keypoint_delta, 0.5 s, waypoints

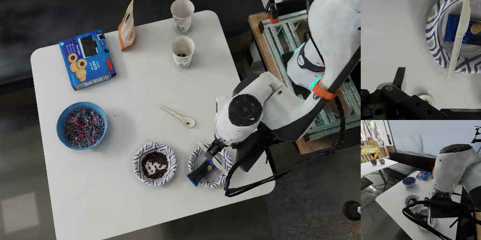R 125 974 223, -2 100 3, -67 1 -75, 89. Camera 1126, 0 96 29, 100 0 0

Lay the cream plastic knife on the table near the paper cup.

R492524464514501483495498501
